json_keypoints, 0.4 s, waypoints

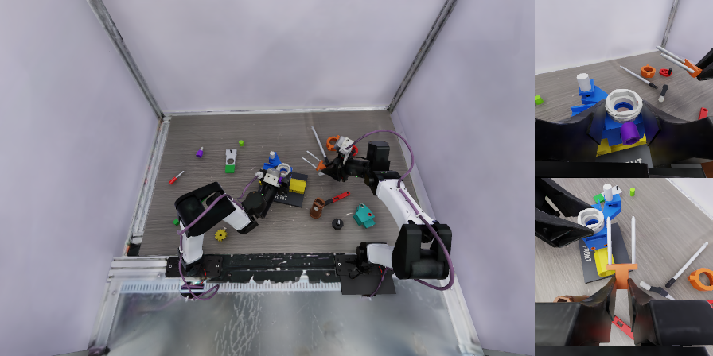R 311 -180 167, 46 81 -35, 87 -49 0, 18. L 316 -24 145, 88 -46 14, -47 -88 4, 54. Camera -164 11 956, 49 2 -87, -1 -100 -3
{"right": {"points": [255.7, -277.6, 209.2, 294.6, -170.7, 166.6, 327.4, -189.2, 166.8]}, "left": {"points": [210.9, 31.6, 127.8, 298.7, -56.3, 146.2, 333.5, 9.2, 143.6]}}

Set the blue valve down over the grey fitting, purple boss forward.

{"right": {"points": [263.4, -257.9, 187.6, 294.1, -163.3, 119.7, 312.4, -171.2, 119.9]}, "left": {"points": [205.4, 34.4, 139.1, 289.9, -59.7, 156.8, 331.0, 17.4, 154.2]}}
